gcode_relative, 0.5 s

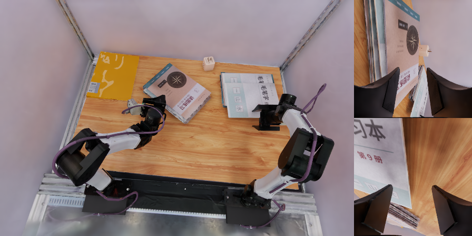R 380 -369 53, 35 4 -94, -93 -5 -35, 71. L 394 111 137, 95 10 -31, 32 -24 92, 43. Camera -42 17 921, 41 1 -91, 7 -100 2

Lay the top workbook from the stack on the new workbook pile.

T1 G91 G1 X3.1 Y-5.4 Z-1.0 A1.7 B-18.8 C-0.7 S65.1
T2 G91 G1 X-1.9 Y-22.3 Z8.5 A-2.4 B-0.1 C-1.7 S52.4
